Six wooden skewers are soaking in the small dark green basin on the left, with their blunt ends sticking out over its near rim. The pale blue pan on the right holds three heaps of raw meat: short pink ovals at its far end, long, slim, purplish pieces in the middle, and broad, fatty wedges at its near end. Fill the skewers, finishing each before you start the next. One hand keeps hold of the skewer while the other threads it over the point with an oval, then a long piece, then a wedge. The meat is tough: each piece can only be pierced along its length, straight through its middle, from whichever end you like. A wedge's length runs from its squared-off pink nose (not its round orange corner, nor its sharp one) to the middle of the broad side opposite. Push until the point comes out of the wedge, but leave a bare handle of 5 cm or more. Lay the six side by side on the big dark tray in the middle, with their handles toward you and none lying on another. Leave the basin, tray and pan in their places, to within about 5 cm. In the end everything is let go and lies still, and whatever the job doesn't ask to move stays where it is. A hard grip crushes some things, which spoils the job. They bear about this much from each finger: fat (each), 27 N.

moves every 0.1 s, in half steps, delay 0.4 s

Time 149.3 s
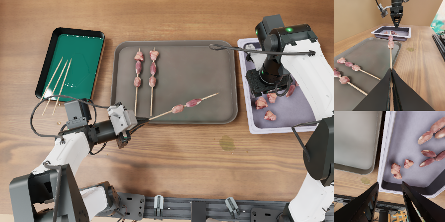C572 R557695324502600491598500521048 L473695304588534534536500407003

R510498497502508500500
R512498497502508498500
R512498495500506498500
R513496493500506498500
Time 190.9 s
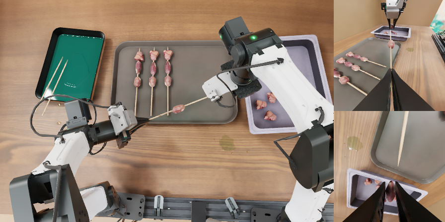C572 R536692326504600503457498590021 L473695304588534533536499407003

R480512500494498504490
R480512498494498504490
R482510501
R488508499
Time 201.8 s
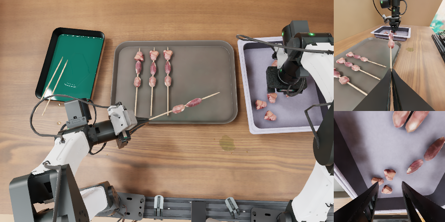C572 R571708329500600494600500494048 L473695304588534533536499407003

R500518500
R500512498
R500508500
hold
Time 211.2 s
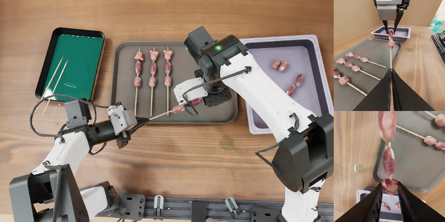C572 R518692320500600501468499595031 L473695304588534533535499407003

R502502500
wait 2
R504502500500500498522
R504502500500500498522
R504502500500500498512
L504496498
L504494498
L502494498
R504500502 L502494500
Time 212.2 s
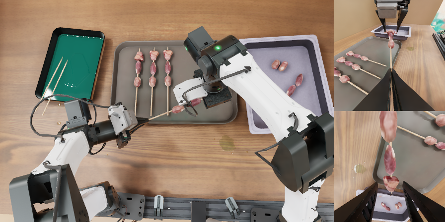C572 R518692320500600501468499595052 L473696304587535533536499407003

R502498502 L502494500
R510480505 L502496498
R517460509 L502496500
R554456530502514500500
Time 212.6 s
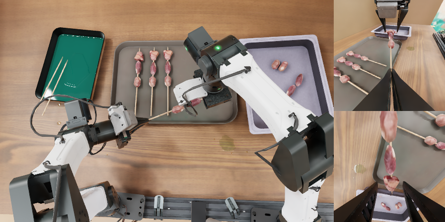C572 R518692320500600501468499595052 L473696304587535534536500407003

R588466553504528500500
R632492578504544500500 L500502500492496499498
R652510592504554500500 L500504498486492497498
R657526596502558500500 L506506506480480498498
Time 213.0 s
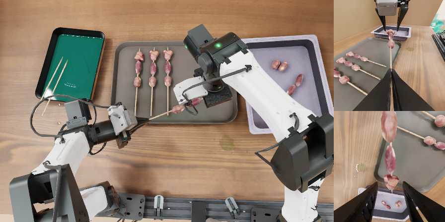C572 R518689320501600501468500595052 L473695304588534533536499407003

R655530598502558500500 L509506517476470502498
R653528600504556500500 L516502533472450504498
R653524598506556500500 L516502547472432504498
R644528583504550500500 L516498555472416502498
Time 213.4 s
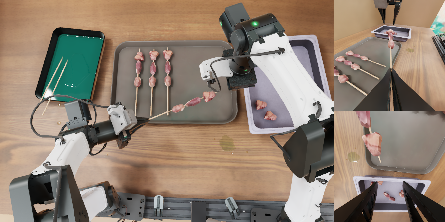C572 R538688332500600502491498600052 L473695304588534535538497408003

R633532570500544500500 L509498565474404500498
R587542541498530500500 L499500566482398501498
R548550522500516500500 L489502565488394501498
R520532506500508500500 L484506557492394501498
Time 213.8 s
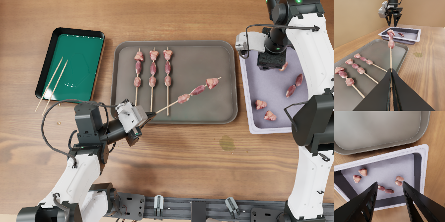C572 R562693350500600504521496598052 L479692308580535549551502414003

R508520495 L482506555494394500498
R509510493 L486500557498394498498
R508508495 L495480566506396494498
R509508493 L507476567512400495498
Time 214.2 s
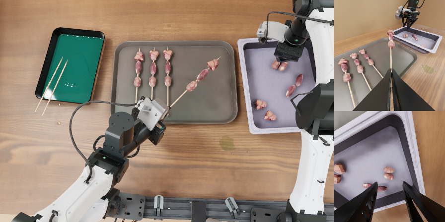C572 R576700358502600505536495593052 L489692311561541568575496434003

R509508493 L514484559512406497498
R509508493 L505504544510428501498
R509508493 L499512534512450499498
R506506494 L490522525512466499498
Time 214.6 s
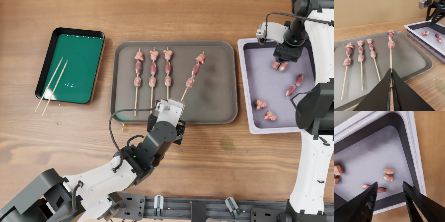C572 R576701358502600505536495593052 L496698314531550581594496466003

R504502498 L491532519512478503498
R504498500 L493522517512484501498
R504498500 L489516513512486505498
L485510511512488505498
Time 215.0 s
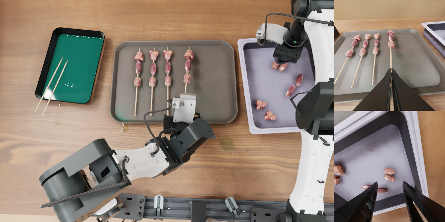C572 R576703357501600503536497593052 L500706318506554584600499493003

L483508509510488507498
L481506507507488509498
L480502504507490509498
L480500504507490509498
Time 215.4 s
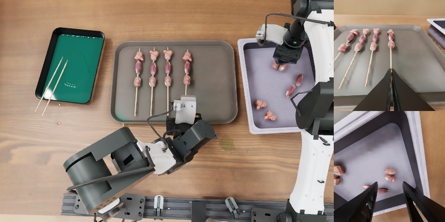C572 R577703357501600503537497593052 L501711319506552585600496495003

L480500504507490509498
L480500504507490511498
L480500504507490511498
L480498502505490508498
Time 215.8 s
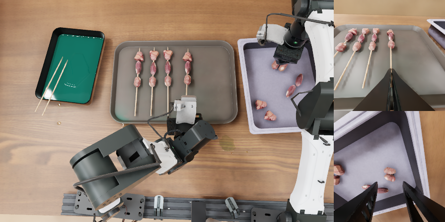C572 R577703357501600503537497593052 L501712320506551586600495496003

L484496503506492506498
L488496503504494506498
L492498501
L498496502
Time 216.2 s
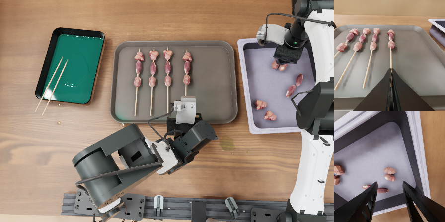C572 R577703357501600503537497593052 L501712320504550586600497497003

hold
L504498500
L504498500
L504498500
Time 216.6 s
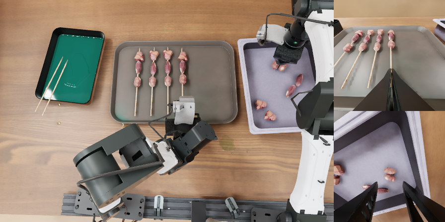C572 R577703357501600503537497593052 L499712320500549587600500500003

L504498500
L504498500
L504498500
L504498500
L504498500
L504498500500500498518
L504498502500500498518
L504498502500500498513
L504498502
L502498502
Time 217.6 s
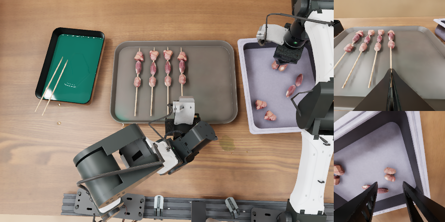C572 R577703357501600503537497593052 L498712320499549587600501500005

L502498502
L504496502
L504494502
L506476502500502498500
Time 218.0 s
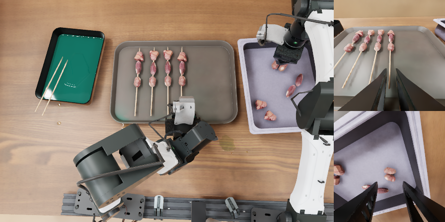C572 R577703357501600503537497593052 L499712320500549587600501500019

L506460500500504498500
L489432511500510498500
L470414522500514498500
L425424538498520500500
L390448546496524506500
L367476540493526512500
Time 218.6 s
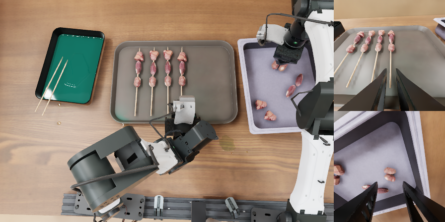C572 R577703357501600503537497593052 L498709320500550587600502499019

L373482533493532510500
L372490516495534510500
L375496503495538508500
L377508487495538508500
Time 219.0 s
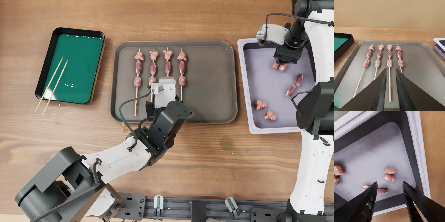C572 R577703357501600503537497593052 L484694329502548588600497499019

L379510481499540508500
L382510473501540508500
L384510467501540508500
L387506457505540508500
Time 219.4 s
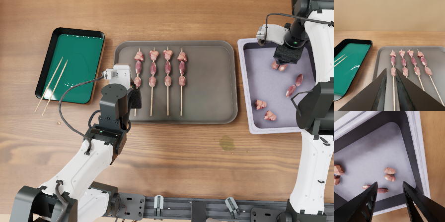C572 R577703357501600503537497593052 L454689335502549587600499498019

L385492453511538513500
L386494439513536513500
L385498431513532513500
L404502441513528511500
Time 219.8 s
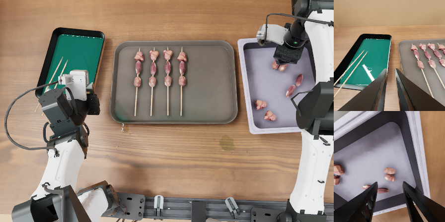C572 R577703357501600503537497593052 L426693330504554584600500495019

L423504456513522509500
L453506480514518507500
L470510496512512505500
L490504503510510503500
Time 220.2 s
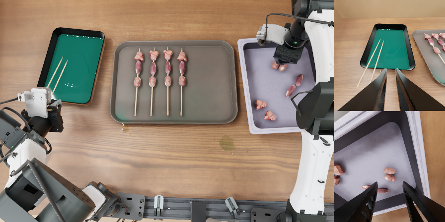C572 R577703357501600503537497593052 L402697318509558581600497491019

L496498504508508501500
L498492504510506501500
L500492504508504499500
L502494502508504499500
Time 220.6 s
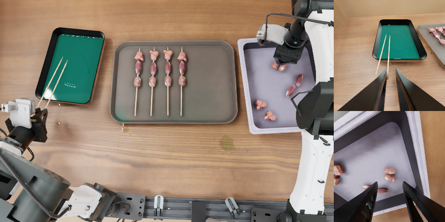C572 R577703357501600503537497593052 L393700313512557581599498486019

L502494502508504499500
L502494502508504499500
L502496502
hold
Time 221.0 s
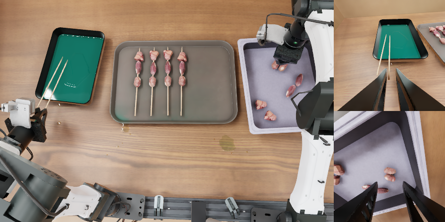C572 R577703357501600503537497593052 L392700314513557581599499485019

hold
hold
hold
hold
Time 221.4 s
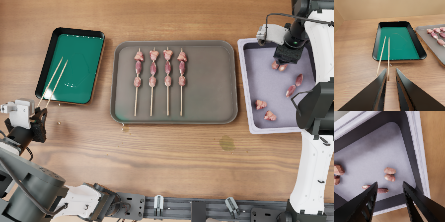C572 R577703357501600503537497593052 L392700314515554583599499483019

hold
R500500500
R500510500 L500504502498498500500
R500518498 L500508504
R502532496496500500500 L502512506496496498500
R502540496 L505518508494496494500
R502548500 L507524511494496494500
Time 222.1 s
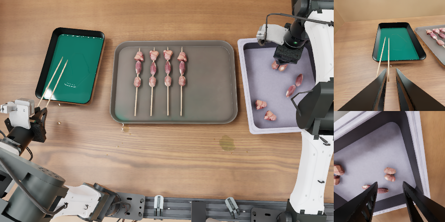C572 R577703357501600503537497593052 L392699314515553583599500483019

R502558496 L511532511494496494500
R502552494 L516536507494498494500
R502544496 L520542502493498489500
R502538496 L520542498493498489500
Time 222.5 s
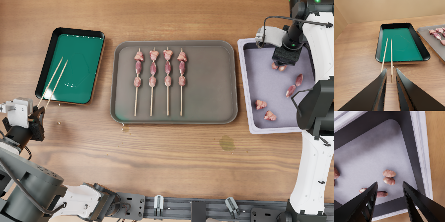C572 R577707357502600504537496593052 L390700315512552584599502484019

R502536496 L520536498493500491500
R502534494 L520528498492500493500
R502532494 L520524498494500494500
R502528494 L518520497494500496500
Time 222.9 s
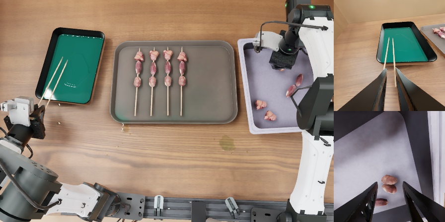C572 R577713358502600504537496593052 L389703317511552585599503485019

R502528494 L520520496492500493500
R503528492 L520518496492500493500
R503530492 L520518496494500494500
R503528492 L516514497494500494500
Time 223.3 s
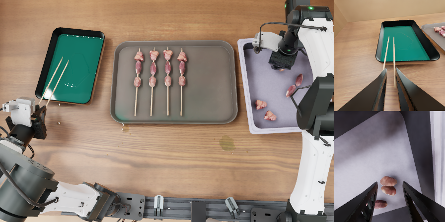C572 R577714358502600505537495593052 L389704317511552585599503485019

R502526494 L510510497496498496500
R502524494 L504504500
R502518496
R502506498
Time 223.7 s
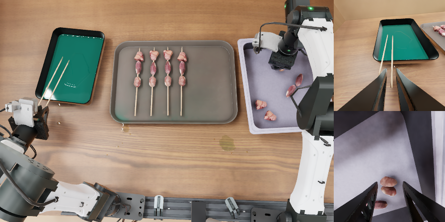C572 R577714358502600504537495593052 L391706317513553584599501484019

hold
hold
hold
hold
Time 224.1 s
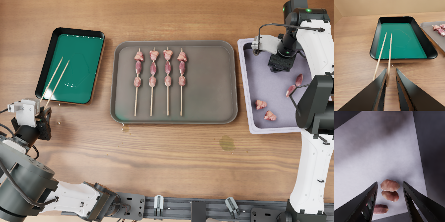C572 R577717357501600502537498593052 L392707317513554583599499485019

R500498502502500500495
R500498502502500500495
R500498500502500500493
R500498500500500500493
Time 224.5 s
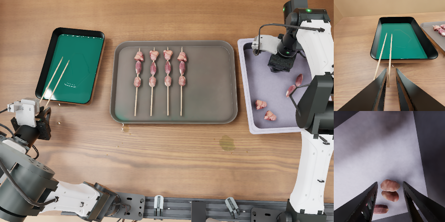C572 R577717357501600502537498593052 L392707317513554583599499485019

R500496500500500500493
R500494502502500500493
R500494504502500500493
R500494502502500500493
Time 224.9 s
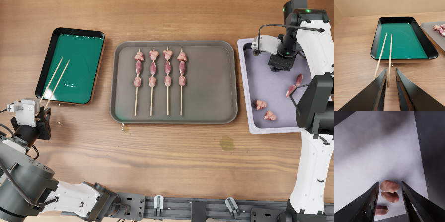C572 R577718357501600502537498593044 L392707317513554583599499485019

R500494502502500500493
R500494502502500500495
R500494502502500500507
R500488506
